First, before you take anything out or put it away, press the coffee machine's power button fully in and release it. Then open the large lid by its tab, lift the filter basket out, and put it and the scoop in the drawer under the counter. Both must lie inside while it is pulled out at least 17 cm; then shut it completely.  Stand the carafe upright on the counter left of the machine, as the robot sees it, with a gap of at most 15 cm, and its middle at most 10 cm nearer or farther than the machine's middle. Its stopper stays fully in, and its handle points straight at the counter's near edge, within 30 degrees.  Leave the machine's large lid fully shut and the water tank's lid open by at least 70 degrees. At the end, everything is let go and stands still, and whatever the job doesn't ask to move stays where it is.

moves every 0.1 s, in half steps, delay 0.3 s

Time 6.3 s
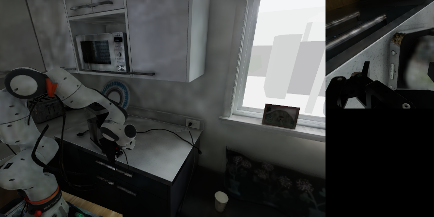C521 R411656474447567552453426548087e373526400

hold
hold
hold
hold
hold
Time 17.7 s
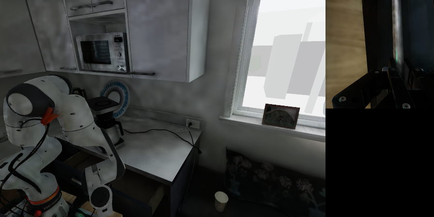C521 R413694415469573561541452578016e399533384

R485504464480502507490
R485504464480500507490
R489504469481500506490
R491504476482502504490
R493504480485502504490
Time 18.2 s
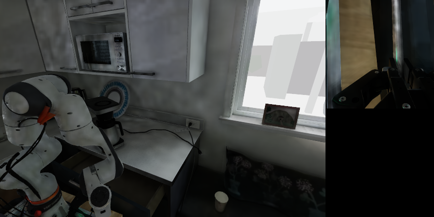C521 R411694412467575558542457580016e397532384

R496504482485502504490
R495504484486502502514
R495504484486502502511
R495504484486502502511
R496502489488500503500
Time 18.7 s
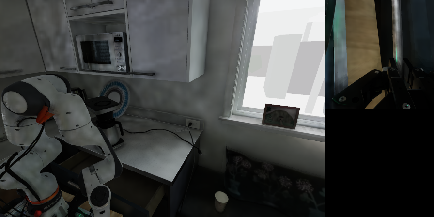C521 R410694410466575556542459581016e397532384

R498500493490500503500
R498500493492500501500
R496500495494498501500
R496502495
R498502496
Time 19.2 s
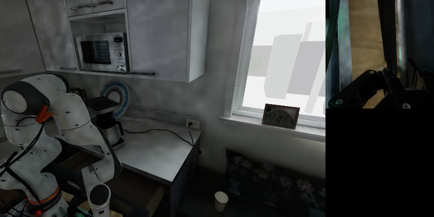C521 R410694409466577554543462582027e396531384

R497502498
R497504498
R497504498
R497504498
R497504498
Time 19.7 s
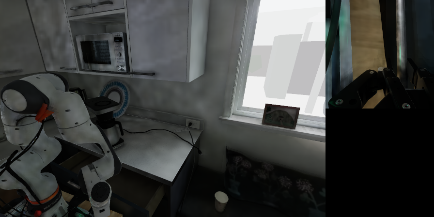C521 R410694408466578552542464583027e394531385

R497504498
R497504498
R497504498
R497504498
R497504498
R510462480503498512500
R523422463505494524500
R536382479509488527500
R548356506516488525500
R547346543521484519500
R541344569524480515500
R528354592528474506473
R517362610531472499473
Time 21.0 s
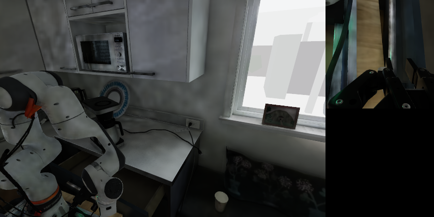C521 R414681404452573549540468586027e388528385

R505374626536470489475
R498380639540470483484
R493382645544470478493
R490382646545468477500
R490382646548468476500
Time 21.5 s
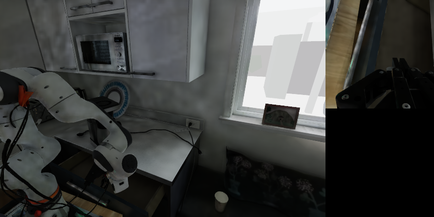C521 R419659419444567549526458587003e375525389

R491382644549468475500
R490382643549466475500
R488382644548466476500
R488382644548466476500
R489408607539474485500
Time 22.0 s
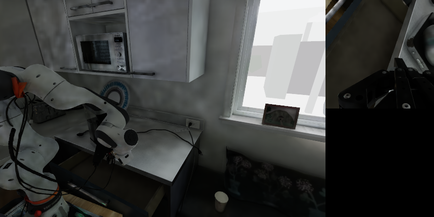C521 R418642443445566551501439579000e362524393

R487408606539472485500
R487404613542470484500
R488392632546466482500
R486378638546466482500
R487400603536474489500
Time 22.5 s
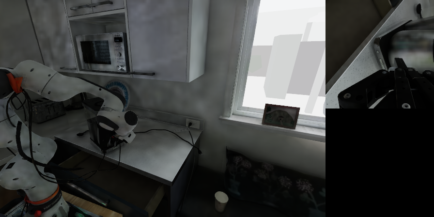C521 R417628463446565554479428566000e355524393

R486396598534476491500
R485378586528482496500
R485354586523486500500
R483378565518488503500
R483410545514492505500
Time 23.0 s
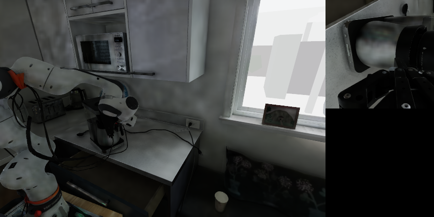C521 R416614481446563556462423550000e354525393

R484446528512492507500
R484464521514492508500
R484468521513492510500
R484468521513492510500
R491474518511494506500
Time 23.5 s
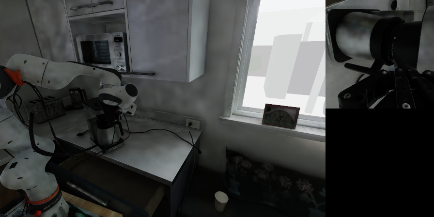C521 R416601487446563557458422547000e352525393

R499482512508494503500
R502492507506496502500
R503498502
hold
hold
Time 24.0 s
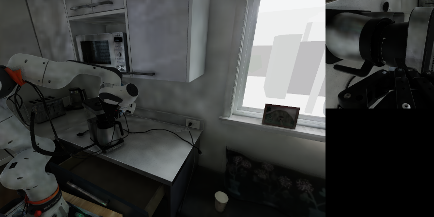C521 R414597490443558558460419542000e352525393

hold
hold
hold
hold
hold
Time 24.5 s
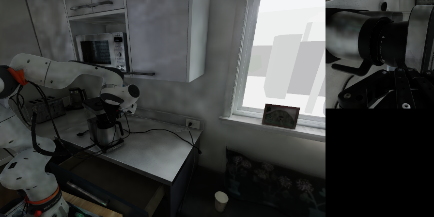C521 R414597490442557558460418540000e354525394

R490494507
R481488516
R480480517
R482476514
R487472508
R490468503
R493464502
R492460501
R489442504
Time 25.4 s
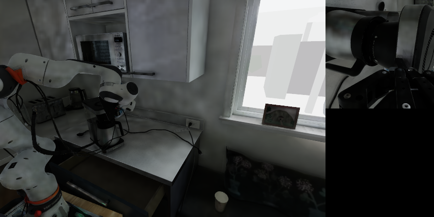C521 R412594493442557558459418539000e352525394

R485426506
R476400515
R471382521
R460370533
R450368543
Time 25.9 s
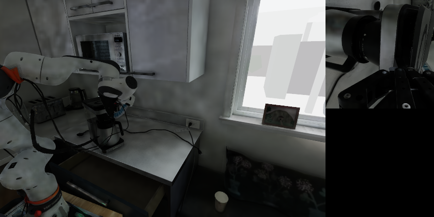C521 R412586494442557558459418539000e350525394

R437376557
R428388568
R427410570
R432430566
R439444564
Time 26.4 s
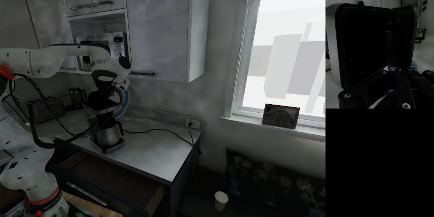C521 R404563501442557559459418539000e346526393

R444456568499506502500
R443464572499506502500
R445472569499506502500
R459480554499506502500
R467486547499506502500
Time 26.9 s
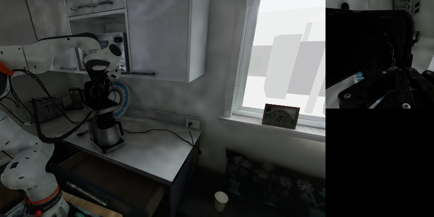C521 R390550513441557557458418539000e343526393

R475490543499506502500
R477492540499506502500
R478492539499506502500
R482492534499504504500
R487494530499504504500
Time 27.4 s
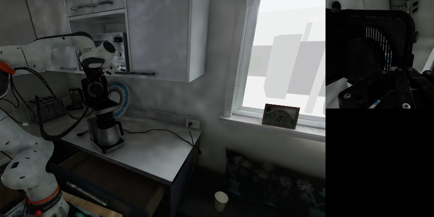C521 R381548521442558557458419540000e342527394

R491494528499504504500
R491494528500506503500
R489494527500506503500
R488494526500504503500
R493494522
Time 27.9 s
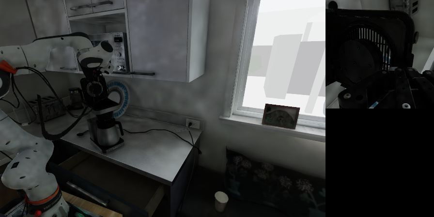C521 R377548525442558557458419540000e342527395

R500494517499504504500
R502492514499506504500
R503494512499506504500
R503494512500506503500
R503494512
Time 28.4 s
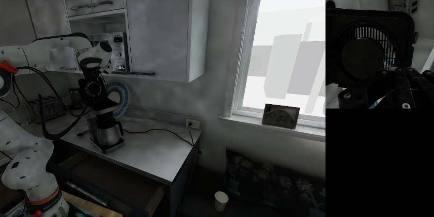C521 R375548527442558557457419540000e342527395

R501494508
R501496506
hold
hold
hold
